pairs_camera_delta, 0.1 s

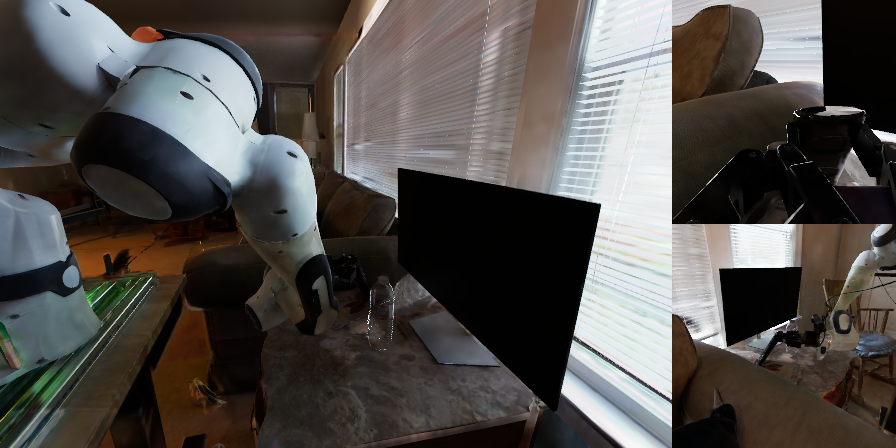R 41 119 837, 65 -25 72, 76 20 -62, 45. Camera 509, 1 -96 -27

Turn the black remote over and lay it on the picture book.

position x=-26 y=+31 z=-23 rotation rx=-8.7 ry=-2.4 rz=+4.6 grip=-40
